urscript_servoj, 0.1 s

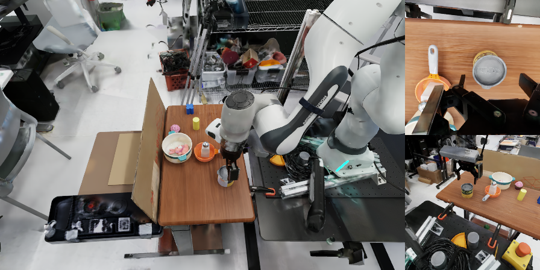R joints 4 8 10 -144 -4 151 8, 454 116 89, 1 0 -100, -17 99 0, 88. Camera 527 554 824, 3 -63 -78, -100 -5 0
servoj([0.0679, 0.1343, 0.1751, -2.5111, -0.0750, 2.6362, 0.1382])
rq_move(1)

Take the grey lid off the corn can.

servoj([0.0685, 0.1442, 0.1748, -2.5040, -0.0799, 2.6323, 0.1409])
rq_move(0)
